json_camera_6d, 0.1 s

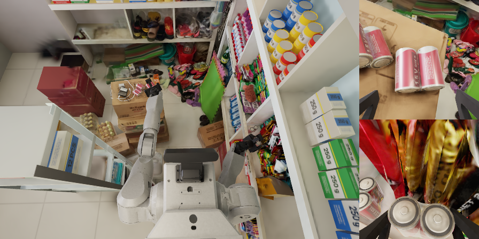R 536 151 1274, 80 -13 58, 41 83 -37, 66. L -232 -262 1546, -29 -38 88, 87 -48 8, 88. Camera 1358, 1 -39 -92
{"right": {"position": [0.536, 0.151, 1.274], "rotation": [0.437, -0.537, -0.721, 0.408, 0.833, -0.373], "gripper": 0.066}, "left": {"position": [-0.232, -0.262, 1.546], "rotation": [-0.394, -0.789, -0.471, 0.873, -0.481, 0.075], "gripper": 0.088}}

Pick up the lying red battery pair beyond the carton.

{"right": {"position": [0.537, 0.150, 1.285], "rotation": [0.452, -0.521, -0.724, 0.388, 0.846, -0.366], "gripper": 0.053}, "left": {"position": [-0.234, -0.267, 1.558], "rotation": [-0.389, -0.789, -0.475, 0.875, -0.477, 0.076], "gripper": 0.089}}
